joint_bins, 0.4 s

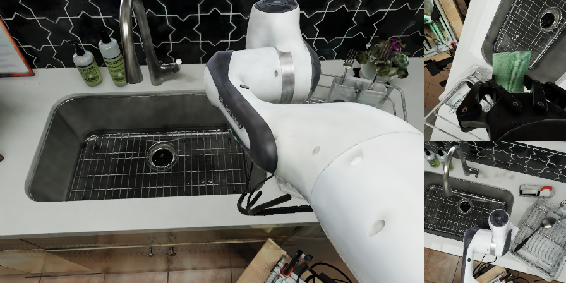R joints 0 -11 -46 -120 -10 111 66, 387 330 403, 0 -5 -100, 31 95 -5, 66. Camera 2 143 993, 40 36 -84, 67 -75 0

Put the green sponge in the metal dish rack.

116 121 125 131 122 122 136 73
